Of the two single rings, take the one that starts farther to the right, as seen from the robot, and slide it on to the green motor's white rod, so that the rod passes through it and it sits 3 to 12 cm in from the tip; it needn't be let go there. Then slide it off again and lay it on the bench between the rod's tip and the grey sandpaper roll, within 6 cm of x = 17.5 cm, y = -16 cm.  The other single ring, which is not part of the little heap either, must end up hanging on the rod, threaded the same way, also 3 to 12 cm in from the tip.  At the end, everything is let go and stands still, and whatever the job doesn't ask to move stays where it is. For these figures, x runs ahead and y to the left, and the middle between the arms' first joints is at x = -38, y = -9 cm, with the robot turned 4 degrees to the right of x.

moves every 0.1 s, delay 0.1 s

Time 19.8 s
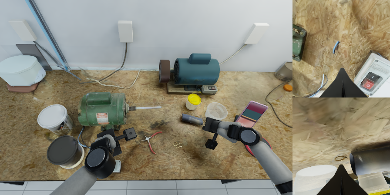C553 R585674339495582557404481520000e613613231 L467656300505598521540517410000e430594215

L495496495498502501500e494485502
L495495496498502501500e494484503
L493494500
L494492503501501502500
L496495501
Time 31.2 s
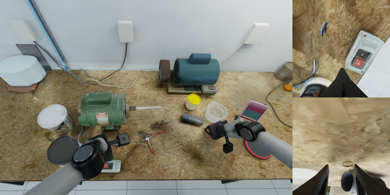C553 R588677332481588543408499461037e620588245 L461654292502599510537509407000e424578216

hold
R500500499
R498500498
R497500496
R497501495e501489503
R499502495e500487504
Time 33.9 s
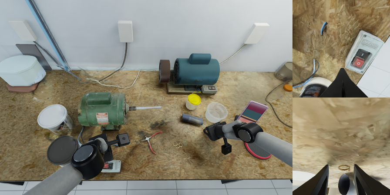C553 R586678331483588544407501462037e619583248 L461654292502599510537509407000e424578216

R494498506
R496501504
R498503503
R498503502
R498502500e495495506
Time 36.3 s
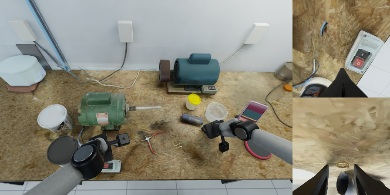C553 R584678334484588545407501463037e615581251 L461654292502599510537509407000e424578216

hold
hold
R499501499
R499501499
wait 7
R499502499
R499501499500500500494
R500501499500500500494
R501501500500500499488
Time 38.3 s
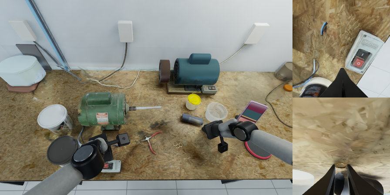C553 R583678333483588545407501462018e616581251 L461654292502599510537509407000e424578216

R503500501500500499494
R503500500500500499494
R503500501500500499504
R502500501
R503500501
R504500501
R504500501
R503500501
R504500501
R501481502499502501500
R499462503498504503500
R492459508496508508500
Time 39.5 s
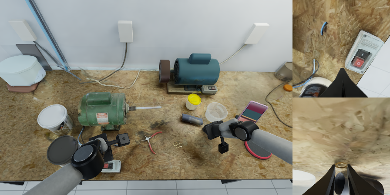C553 R583676332483589543406499465018e616580251 L461654292502599510537509407000e424578216

R487466514495511511500
R484478511493512513500
R482483508492511513500
R481485508492511513500
R480485510492512513500
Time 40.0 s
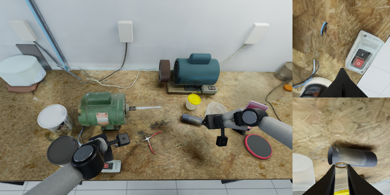C553 R578664336474590535404478486018e617576252 L461654292502599510537509407000e424578216

R482487510493511512500
R483489509494509511500
R486491507495507509500
R485492507495507509500
R483492507494508511500
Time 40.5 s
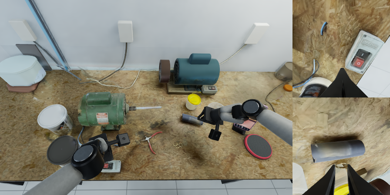C553 R571660339464588530408461507018e613577255 L461654292502599510537509407000e424578216

R484493506495507510500
R484494506495507509500
R484495507494509510500
R484494508495508509500
R483495507496507509500
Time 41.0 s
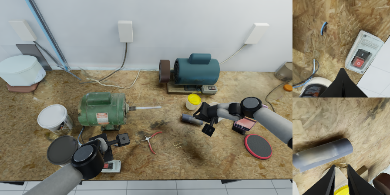C553 R565659342455585527418449525018e610580258 L461654292502599510537509407000e424578216

R483495508495508510500
R485496507495508510500
R484496507495508510500
R483496508495508510500
R484495509496508509500
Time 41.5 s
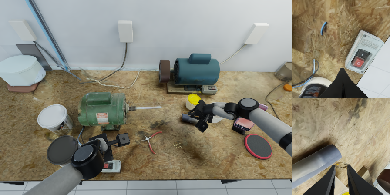C553 R559659344446580525431441542018e606583259 L461654292502599510537509407000e424578216

R484495509496508509500
R484496509495509510500
R485496509495508510500
R484497508495508509500
R484496509495509510500e494511500
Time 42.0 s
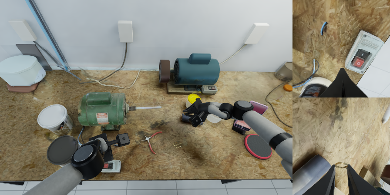C553 R552659347438574526448437557018e602586261 L461654292502599510537509407000e424578216

R484496508495508510500e494511499
R485497507495508509500
R482495508495509510500
R485494509495508510500
R485495509495508509500
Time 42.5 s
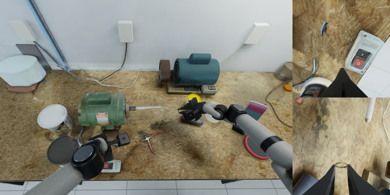C553 R546659350432567528467437571018e599590261 L461654292502599510537509407000e424578216

R485495509496508509500
R485496508496508509500
R490496506497505506500
R492496505498504504500
R491494506499504505500
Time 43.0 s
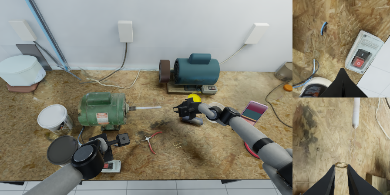C553 R541659352428562531483441579018e596593261 L461654292502599510537509407000e424578216

R489494505499504505500
R487494505499503505500
R489493506500503504500
R489493505500503504500
R492494505500503504500
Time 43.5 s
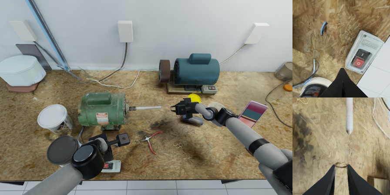C553 R537659353426559533490443582018e594594261 L461654292502599510537509407000e424578216

R493493504501502503500
R493493505501501502500
R493492505
R491492504
R494493504
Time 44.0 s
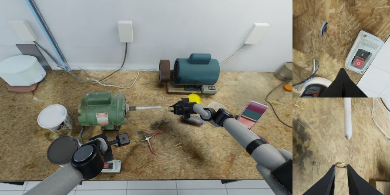C553 R534660353426559533492444583018e593595261 L461654292502599510537509407000e424578216

R494493504
R492493504
R491492505503501502500
R491491505503501502500
R492493504
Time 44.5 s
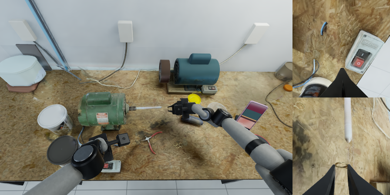C553 R533660353426559533493444583018e593595261 L461654292502599510537509407000e424578216

R492493504
R494493504
R496493504
R497493504
R498493505
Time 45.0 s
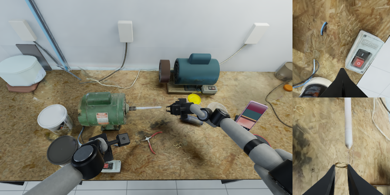C553 R531660353426559533492444583018e592595261 L461654292502599510537509407000e424578216

R498493505
R498495503
R498496502
R499497502
R500498501
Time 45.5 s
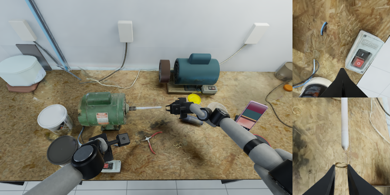C553 R530659354425557534494443582018e592595261 L461654292502599510537509407000e424578216

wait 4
R498500501
R496499501
R494499501
R496499501
R496499501
R497499501
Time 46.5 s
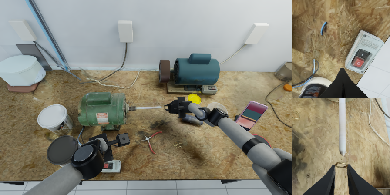C553 R528658354425557534494443582018e591595261 L461654292502599510537509407000e424578216

R495499501
R495500501
R494500500
R495500500
R497501500
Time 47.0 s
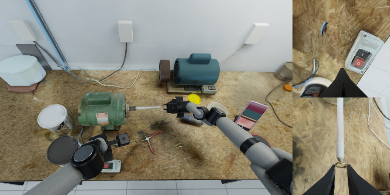C553 R526657354425557534494443582018e590595262 L461654292502599510537509407000e424578216

R496501499
R495501499
R495501499
R494500499
R494500499
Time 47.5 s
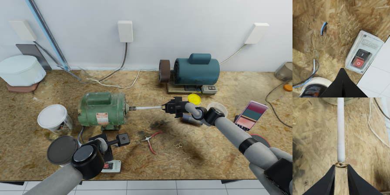C553 R524658354425557535495443582018e590596262 L461654292502599510537509407000e424578216

R494500499
R494501499
R494501499
R494501499
R495501499
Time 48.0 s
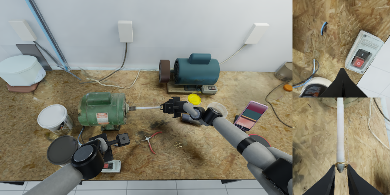C553 R522657354425557535495443582018e589596262 L461654292502599510537509407000e424578216

R495502498
R494502499
R494500499
R494500499
R496502499
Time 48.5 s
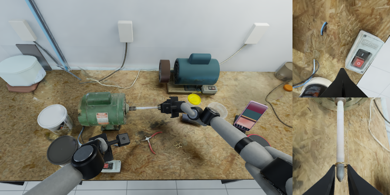C553 R519657354425557534494443582018e588596262 L461654292502599510537509407000e424578216

R495501499
R494501499
R495502498
R495502499
R494501499
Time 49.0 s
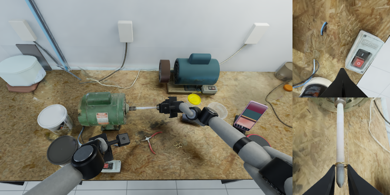C553 R518657354425557535494443582018e587596262 L461654292502599510537509407000e424578216

R494501499
R495501499
R495501499
R494501499
R494501499
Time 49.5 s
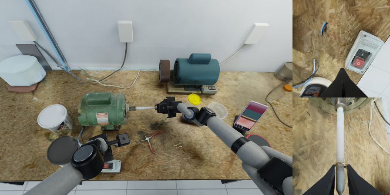C553 R515657354425557534494443582018e586596263 L461654292502599510537509407000e424578216

R495500499
R497500499
hold
hold
hold
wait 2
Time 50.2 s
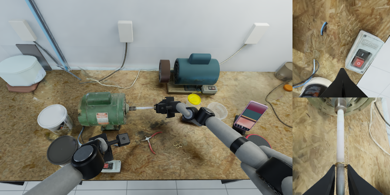C553 R514657354425557534494443582018e585596263 L461654292502599510537509407000e424578216

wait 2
R506500500
R512500501
R517500501
R514501500
R515501501
R515500501
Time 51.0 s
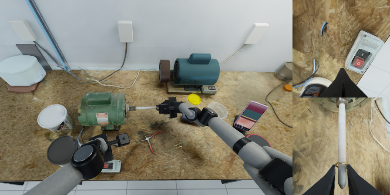C553 R518658354425557535494442581018e587596262 L461654292502599510537509407000e424578216

R519501501
R515502500
R515501500
R517501500499499498500
R521501501499499497500
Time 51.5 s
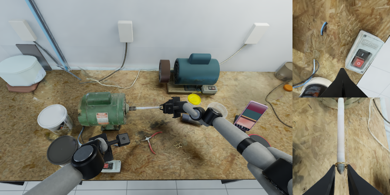C553 R523657354425556535494442581018e589596262 L461654292502599510537509407000e424578216

R517501501
R513504498502495492500
R512506496504491487500
R512506496505490484500
R510505496505490483500
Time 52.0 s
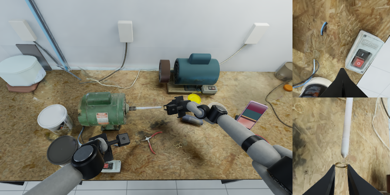C553 R528658354430563532480439577018e591593263 L461654292502599510537509407000e424578216

R510506495505490483500
R509504496505490484500e505494501
R509503497506490484500e504495500
R509505496505491484500
R511506496505491483500
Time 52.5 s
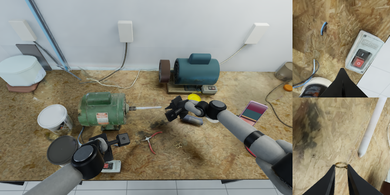C553 R530661351444578528451441564018e592589264 L461654292502599510537509407000e424578216

R511504497506491483500
R511503498506491484500
R511504498505491484500
R511505497505491483500
R509504497506491483500
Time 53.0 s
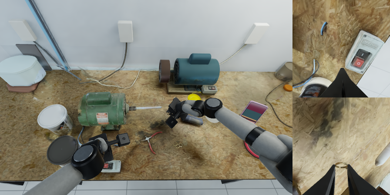C553 R533664349461587529426451547018e592585265 L461654292502599510537509407000e424578216

R509503498506491483500
R512504499506491483500
R511505499506491484500
R509505499506492484500
R509506499506492483500
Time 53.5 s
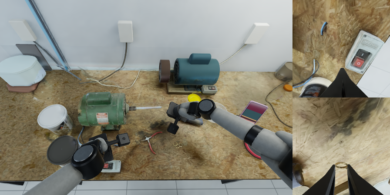C553 R537667347481592535409470528018e591582266 L461654292502599510537509407000e424578216

R505506499506491484500
R503502500503495491500
R504503501502497493500
R507506502503497492500
R505508501503497492500e496506500
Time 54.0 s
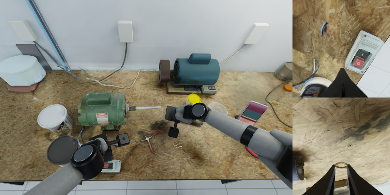C553 R537669347492591540402486514018e589581266 L461654292502599510537509407000e424578216

R506508500502498493500
R506509499501498493500
R504505500500499495500
R505506498500500496500
R506506499500500497500
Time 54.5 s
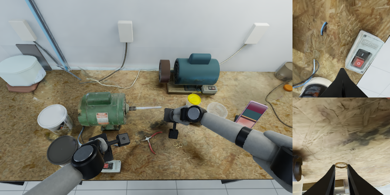C553 R537672347498590544401493509018e586583266 L461654292502599510537509407000e424578216

R507508499500500496500
R506507500500500497500
R504507499500500497500
R504507499501499497500
R504508498501499497500
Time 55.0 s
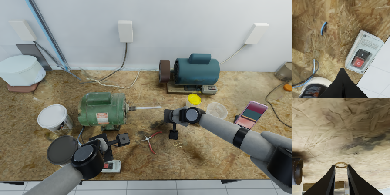C553 R538674348501590545400497507018e585583266 L461654292502599510537509407000e424578216

R504508499
R504506500500500498500
R503505500
R502505500
R503506499
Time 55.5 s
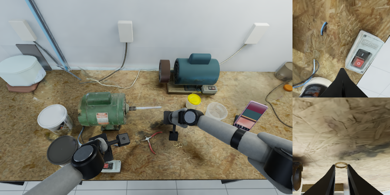C553 R538676347502589545400500506018e584584266 L461654292502599510537509407000e424578216

R504504499500501499517
R504503500500501499517
R504501501500501500511
R504502500
R504502500
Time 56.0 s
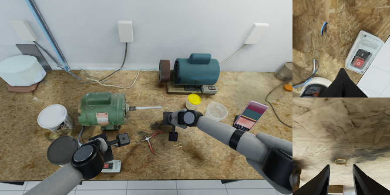C553 R538677347502589545400500505033e583585266 L461654292502599510537509407000e424578216

R504502500
R504501500
R503500500
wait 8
R497486498
R494472495
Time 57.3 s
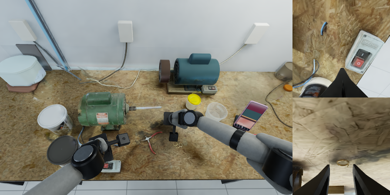C553 R538677346503589545400500506033e583585266 L461654292502599510537509407000e424578216

R491476496
R491489499
R488499494501500499500
R486501492
R482500492
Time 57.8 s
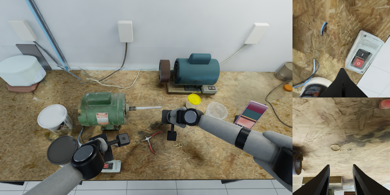C553 R535670345504589546400500507033e587582266 L461654292502599510537509407000e424578216

R483499494
R484499494
R484500493501499500507
R484500493501499500507
R482501492
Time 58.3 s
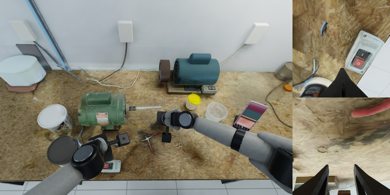C553 R528670343503588547400500507038e585583266 L461654292502599510537509407000e424578216

R482499493
R482499493501499499500
R482499493
R484500494
R484500495
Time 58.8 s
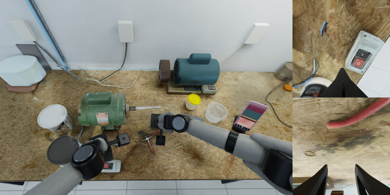C553 R521669340504588548400500507040e582585266 L461654292502599510537509407000e424578216

R484500495e494508498
R483501494501500500500e493509498
R483502493
R482500494
R483500495501499499500
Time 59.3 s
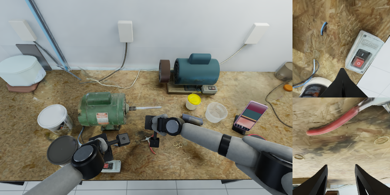C553 R514670338503587548400500507040e579588266 L461654292502599510537509407000e424578216

R487502497
R490505497
R491505497
R491504498
R491503498
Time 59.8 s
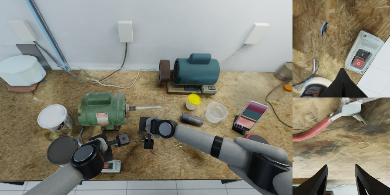C553 R508671336503587549400500507040e575589266 L461654292502599510537509407000e424578216

R492503498
R492502498
R495502499
R496502500
R496502500
